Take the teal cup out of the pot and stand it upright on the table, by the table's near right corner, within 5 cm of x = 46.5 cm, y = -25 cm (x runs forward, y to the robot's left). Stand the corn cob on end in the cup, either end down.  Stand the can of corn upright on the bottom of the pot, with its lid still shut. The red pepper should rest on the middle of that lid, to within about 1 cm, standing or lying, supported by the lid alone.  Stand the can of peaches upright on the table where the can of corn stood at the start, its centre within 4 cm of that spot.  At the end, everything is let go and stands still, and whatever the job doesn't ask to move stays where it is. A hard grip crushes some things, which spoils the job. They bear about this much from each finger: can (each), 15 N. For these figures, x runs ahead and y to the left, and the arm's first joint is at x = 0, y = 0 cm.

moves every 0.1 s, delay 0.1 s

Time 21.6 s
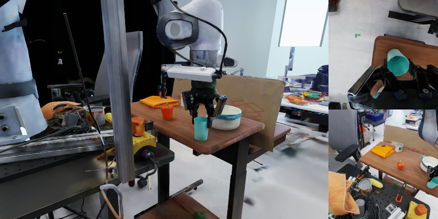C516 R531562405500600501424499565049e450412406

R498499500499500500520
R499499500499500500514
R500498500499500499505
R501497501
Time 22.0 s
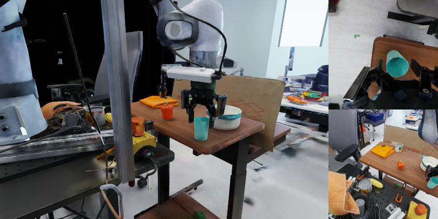C516 R530562405499600501424498565069e450412406

R501497501
R501497500
R501497499
R501497498
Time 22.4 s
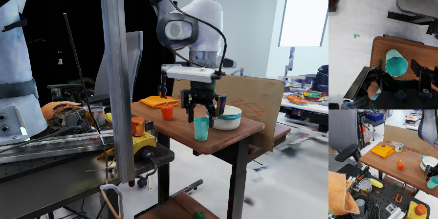C516 R530562406499600501424498564069e450412406

R501498498
R501498498
R501487499
R500475499
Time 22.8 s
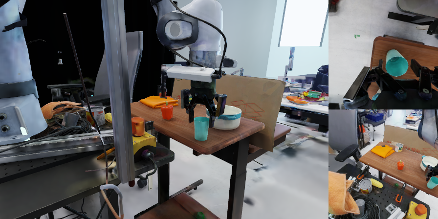C516 R530562405499600501424499565069e449412406

R499457508500499500518
R497444517501497501518
R494451531502496502517
R492464541502496502508
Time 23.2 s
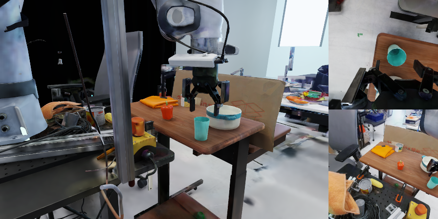C516 R532552407501600500422501563083e444408405

R491479546501497502500
R491492547500497502500
R493498548499497503500
R496500549499497503500
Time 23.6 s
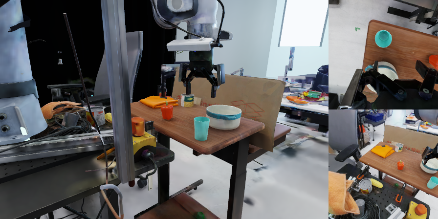C516 R531544421502600501420501560087e438404406

R499500535499498503500
R502501535499498503500
R504502536499497503500
R505503543499497503500
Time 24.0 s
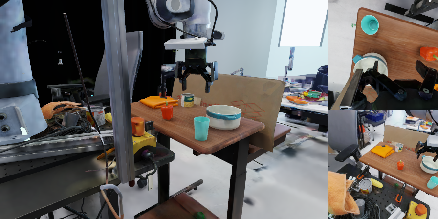C516 R529543433502600502419501558087e437404409

R505504534499498502500
R505505537499498502500
R505506539498497503500
R505506545498497503500
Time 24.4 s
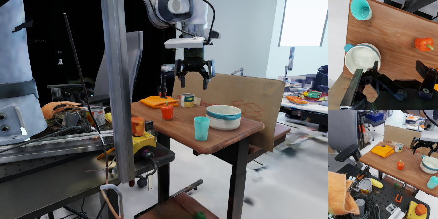C516 R529542444502600502417501556087e437406412

R505506536498498503500
R505506538498498503500
R505506540498497503500
R505505546498497503500
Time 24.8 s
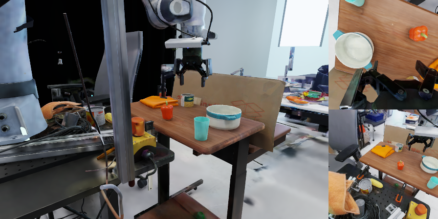C516 R528542455502600502416500554087e438408416

R505506536499498502500
R505507538499498502500
R504507540498498503500
R504506546498497503500
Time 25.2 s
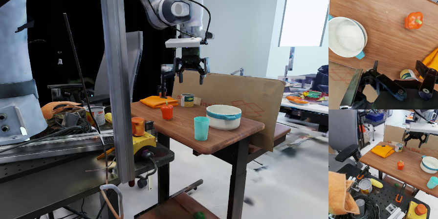C516 R529541466502600502414501551087e438410420

R504506537498498503500
R505507540498497502500
R505508541498497503500
R505508547498497503500
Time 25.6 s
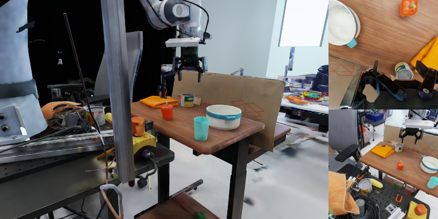C516 R528540477502600502413501549087e439413424

R504508537498498503500
R504509540498498502500
R504511542498497502500
R504511546498497503500
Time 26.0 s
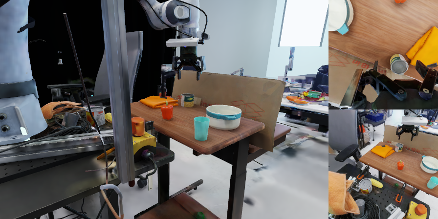C516 R528540488502600502412501547087e441416429

R504511537498498503500
R505520530498498503500
R505527523498498502500
R504531519498497502500
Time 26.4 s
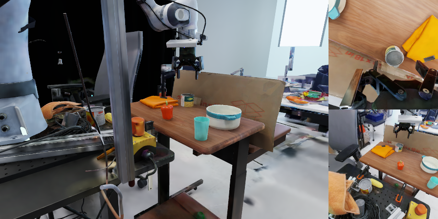C516 R529542498502600502410501544087e442421433

R503530517499497502500
R503527517499498502500
R504520514
R505518511
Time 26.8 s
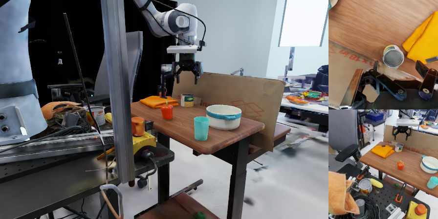C516 R528548502501600501410501543087e444425436

R504517509
R503518508
R503519507
R503520507
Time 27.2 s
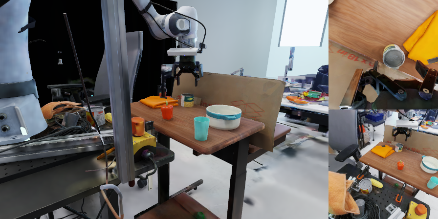C516 R529550502501600500409501542087e445427437

R503518508
R504516508
R504513508
R504511508
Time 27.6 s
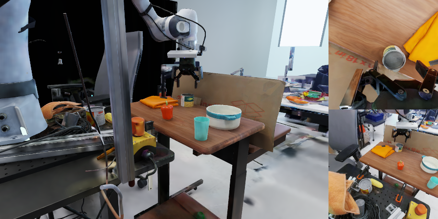C516 R528552502500600499409501542087e445429438

R504510508
R504510508
R503509507
R503507505
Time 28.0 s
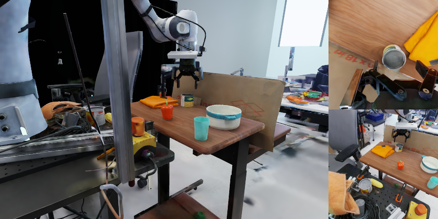C516 R529554503500600500409501542087e446430438

R502504502
hold
hold
R498498501
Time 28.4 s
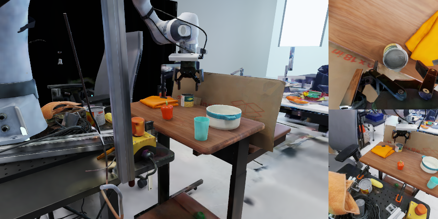C516 R530556504500600500409500542087e447432439

R498498501
R497498500
R498499499
R498499499
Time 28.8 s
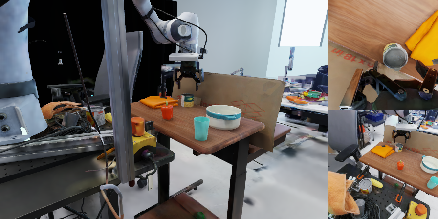C516 R530555504500600501409500542087e447432439

R498499499
R498499499
R498499498
R500506499
R502513499
R503514499
R503518500
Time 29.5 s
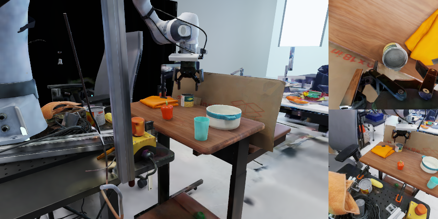C516 R530556504499600501409499542087e448432439

R504519501
R505519502
R505517502
R505514503
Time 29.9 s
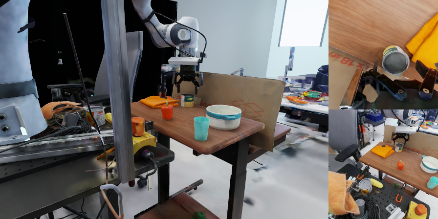C516 R529560504499600500410499543087e448434440

R504513503
R503512502
R502512501
R502511501
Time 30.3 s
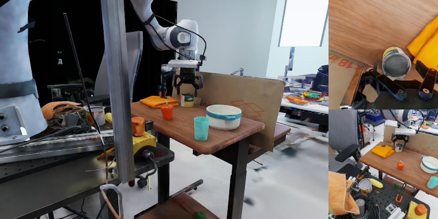C516 R529563503499600500410499543087e449435440

R502508501
R502506501
R503505502
R503504502
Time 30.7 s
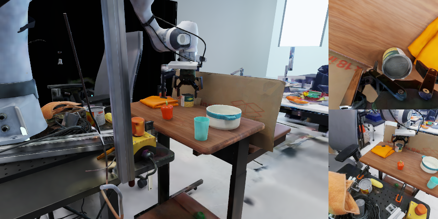C516 R529564503499600500410499543087e449436441

R503504502
R502504501
R502503501
R502502501
hold
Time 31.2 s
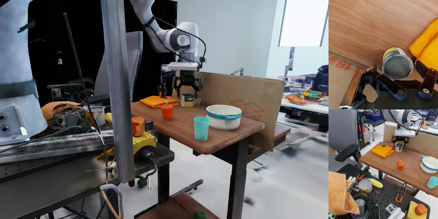C516 R529565503500600500410500543087e449436441

hold
hold
R500500500500499500478
R500500500500499500478
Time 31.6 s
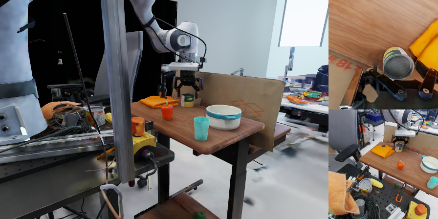C516 R530565504500600501409500542086e449437441

R499500500500499501479
R499500500500500501489
hold
hold
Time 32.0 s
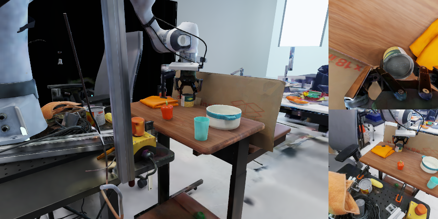C516 R530565504500600501409499541065e450437441

hold
hold
hold
hold
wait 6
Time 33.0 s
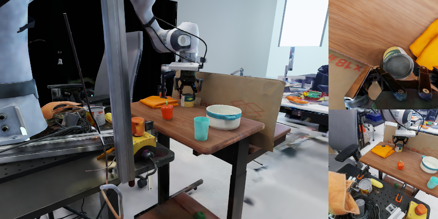C516 R530565504499600501409499542065e450437441

hold
R500488499
R500475498
R506458486
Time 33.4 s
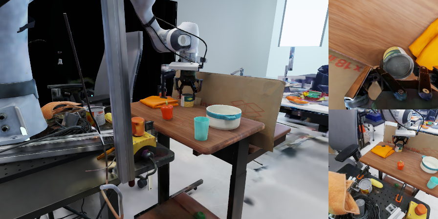C516 R529565504499600501409499542065e450436440

R510443473
R514447459
R514457449
R511470444
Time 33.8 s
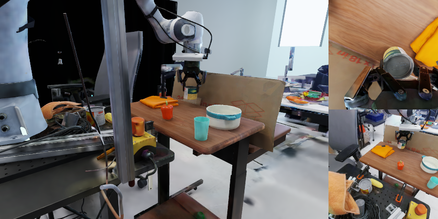C516 R534554499499600501409498542065e449431437

R504482455
R503485457
R503484457
R506482453
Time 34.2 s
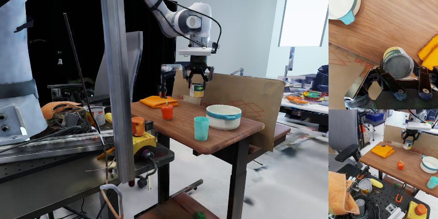C516 R539549487498600501409498542065e450426431

R505483460
R506482458
R506482457
R508481453
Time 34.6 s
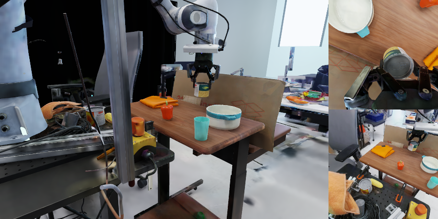C516 R543546476498600501409498542065e451423426

R505483461
R505483460
R505482459
R507481454
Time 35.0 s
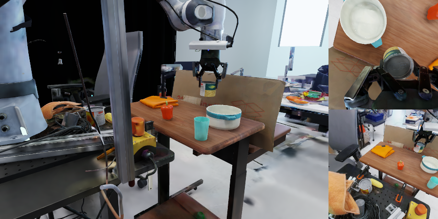C516 R547544465498600501409498542065e451421422

R504483462
R504483460
R505483459
R506482455
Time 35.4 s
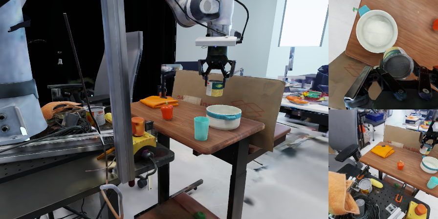C516 R551541454498600501409498542065e452419418

R504484463
R502493467
R500502473
R499507476
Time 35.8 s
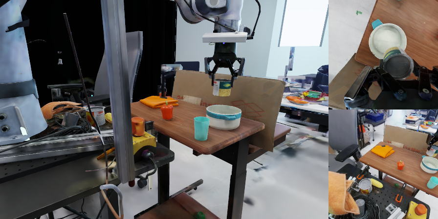C516 R555539443498600501409498542065e453418415

R500509478
R503509481
R503506487500500497500
R503507492500500496500
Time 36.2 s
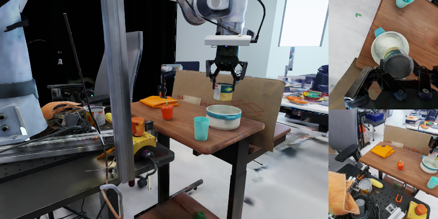C516 R555541438496600501409496542065e454419413

R503508496500500496500
R503509497500499496500
R503510497500499496500
R504510497500500496500
